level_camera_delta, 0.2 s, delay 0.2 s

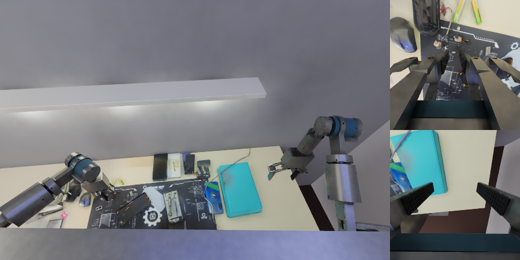R 389 766 357, 1 100 -1, 100 -1 0, 92. L -403 920 323, 0 100 0, 95 0 31, 25. Base. Camera 958, 1 77 64, 100 -2 0

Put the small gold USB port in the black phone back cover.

R500500500500500500500 L500504500500500500502 B500500500
